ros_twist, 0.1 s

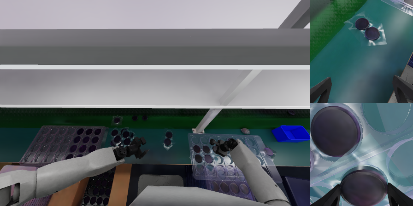R 368 -448 39, 7 10 -99, 89 -45 2, 63. L 350 143 194, 41 -59 -70, -82 -58 0, 84. Base. Camera 164 59 1012, 56 2 -83, 2 -100 -1

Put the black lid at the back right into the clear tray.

right_twist: {linear: {x: 0.002, y: 0.002, z: -0.009}, angular: {x: -0.35, y: 0.28, z: 0.18}}
right_gripper: {position: 0.050}
left_twist: {linear: {x: 0.000, y: 0.000, z: 0.000}, angular: {x: 0.00, y: 0.00, z: 0.00}}
left_gripper: {position: 0.084}
cmd_vel: {linear: {x: 0.000, y: 0.000}, angular: {z: 0.00}}
